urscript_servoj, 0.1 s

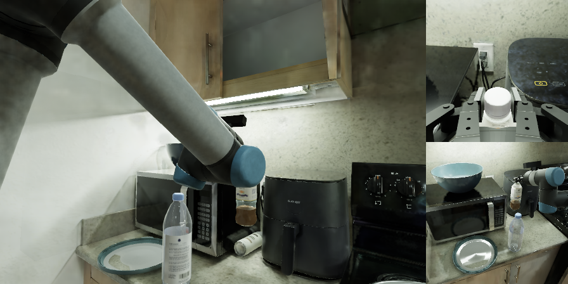R joints -203 -77 114 -196 -74 -7, 691 -78 350, 93 -10 -36, -11 -99 1, 27. Camera -25 -314 368, 89 45 5, 45 -89 1
servoj([-3.5500, -1.3434, 1.9970, -3.4162, -1.2909, -0.1137])
rq_move(174)

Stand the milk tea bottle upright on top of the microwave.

servoj([-3.5274, -1.4305, 1.9196, -3.2519, -1.2861, -0.1113])
rq_move(255)
